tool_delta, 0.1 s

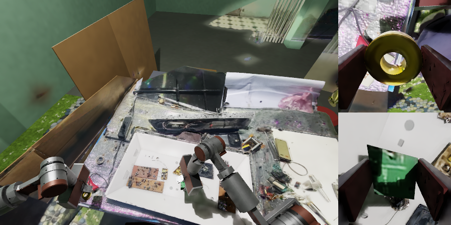R 77 822 299, -15 99 -2, -22 -1 97, 40. L -384 798 244, -1 100 0, -3 0 -100, 46. Base. Camera 922, 0 72 70, 100 0 0

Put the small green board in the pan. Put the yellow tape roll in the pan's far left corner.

R506508509501491495460 L500500500500500500455 B500500500
